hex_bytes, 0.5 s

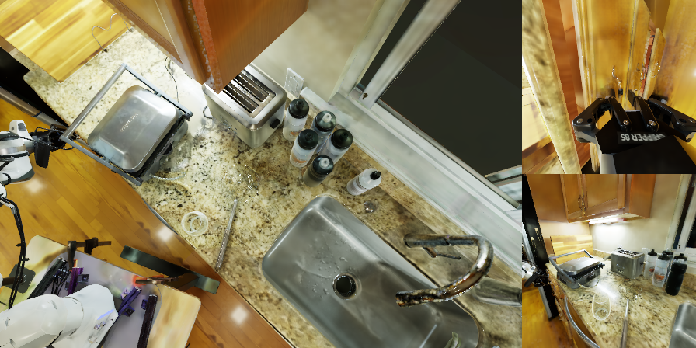R -833 1126 464, 45 75 49, -51 67 -55, 31. Camera 1001, 0 97 25, 100 0 0

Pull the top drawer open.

8018037FC800800800A0A
